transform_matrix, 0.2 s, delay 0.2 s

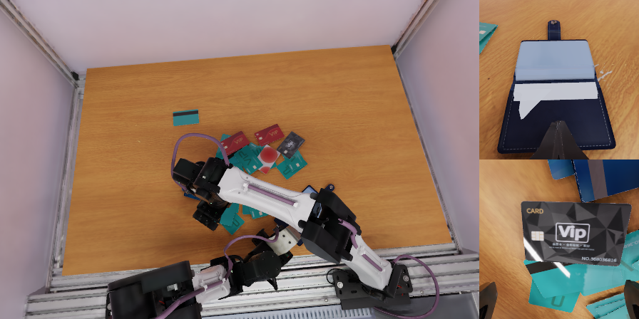R 229 88 50, -8 4 -100, 79 -60 -9, 92. L 146 -95 38, 53 -71 -47, -80 -59 0, 0. Camera 68 32 864, 34 -1 -94, -9 -100 -2
right matrix: 0.603 0.794 -0.080 0.229 0.797 -0.602 0.039 0.088 -0.017 -0.087 -0.996 0.050; gripper: 0.092
left matrix: 0.275 -0.805 0.526 0.146 -0.376 -0.594 -0.711 -0.095 0.885 -0.002 -0.466 0.038; gripper: 0.000

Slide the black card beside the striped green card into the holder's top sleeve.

right matrix: 0.604 0.797 -0.006 0.237 0.797 -0.604 0.001 0.091 -0.003 -0.005 -1.000 0.048; gripper: 0.093
left matrix: 0.275 -0.805 0.526 0.146 -0.376 -0.594 -0.711 -0.096 0.885 -0.002 -0.466 0.038
